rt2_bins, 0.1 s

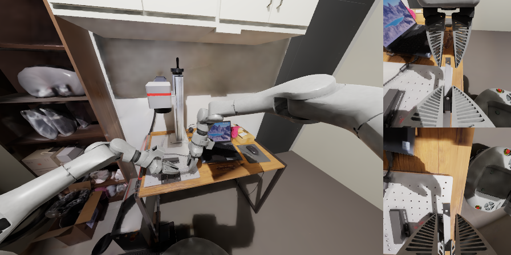R 508 40 118, -8 27 -96, -95 -30 0, 35. L 483 117 114, 23 -70 -68, -95 -32 0, 14. Base. Camera 43 24 657, 87 1 -50, 1 -100 0

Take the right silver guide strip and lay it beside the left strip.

0 129 127 131 128 128 128 179 128 128 128 128 128 128 239 128 128 128
